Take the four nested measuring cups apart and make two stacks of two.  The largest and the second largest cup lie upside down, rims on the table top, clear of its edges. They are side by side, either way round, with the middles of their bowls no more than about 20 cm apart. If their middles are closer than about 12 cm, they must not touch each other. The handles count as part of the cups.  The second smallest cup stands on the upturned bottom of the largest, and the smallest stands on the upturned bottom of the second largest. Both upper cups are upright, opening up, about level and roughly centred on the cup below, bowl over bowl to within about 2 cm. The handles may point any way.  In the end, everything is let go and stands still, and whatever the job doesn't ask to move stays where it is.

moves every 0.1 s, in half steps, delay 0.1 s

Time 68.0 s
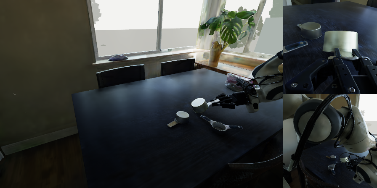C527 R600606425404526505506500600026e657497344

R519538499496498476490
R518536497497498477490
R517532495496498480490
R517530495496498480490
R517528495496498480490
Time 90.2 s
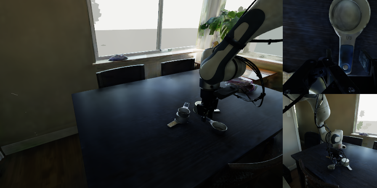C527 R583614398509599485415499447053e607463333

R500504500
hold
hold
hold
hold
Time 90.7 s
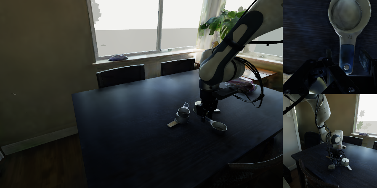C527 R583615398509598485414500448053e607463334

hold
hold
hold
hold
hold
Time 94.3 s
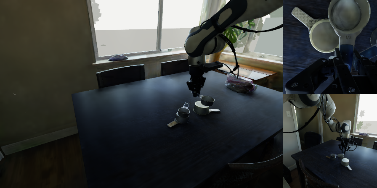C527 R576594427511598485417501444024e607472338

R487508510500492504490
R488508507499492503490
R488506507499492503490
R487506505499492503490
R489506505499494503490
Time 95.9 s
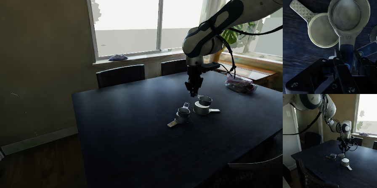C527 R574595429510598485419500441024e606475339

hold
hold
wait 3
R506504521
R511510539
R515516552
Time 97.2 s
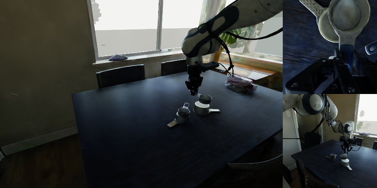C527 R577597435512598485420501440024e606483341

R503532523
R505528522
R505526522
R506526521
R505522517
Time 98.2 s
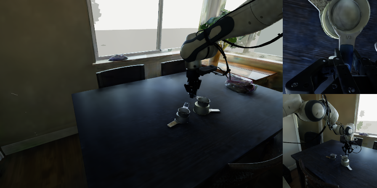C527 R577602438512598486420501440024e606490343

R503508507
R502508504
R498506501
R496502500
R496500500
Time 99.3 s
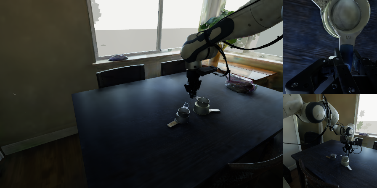C527 R577603439511598485420500440025e606492343

R502498499500500500540
R501498497500500500540
R503458492500500500540
R505418485500500500534
R508382477500500500525
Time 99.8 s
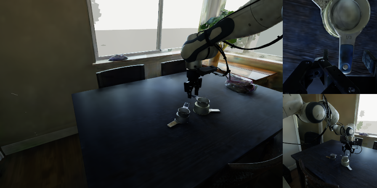C527 R577601440510599486420500441073e607489343

R512356465497500499515
R514348455496500500505
R516350448
R515396451
R512442456
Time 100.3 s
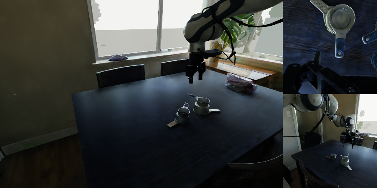C527 R578576439510599487420500440088e608475339

R511480463
R509500470
R509504475
R506500483
R504496490
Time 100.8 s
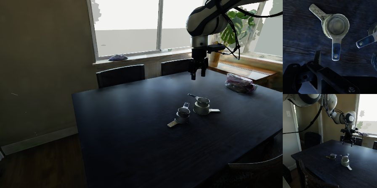C527 R579574435511598484420499440088e609469337

R500496496
hold
hold
R499504503
R500504504
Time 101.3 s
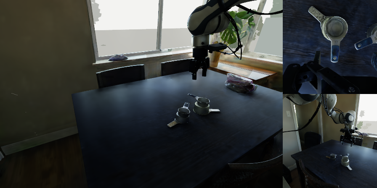C527 R579573434510598485420499441088e609467336

R500502504
R500502504
R500502504
R500502504
R500502504
R500502504
R500502504
R500502504
R500502504
R500502504
R500502504
R500502504
R500502504
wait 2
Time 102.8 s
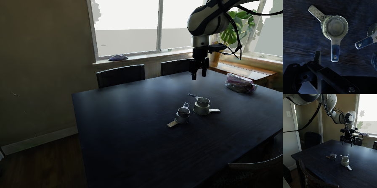C527 R579573434510598485420499441088e609467336

done
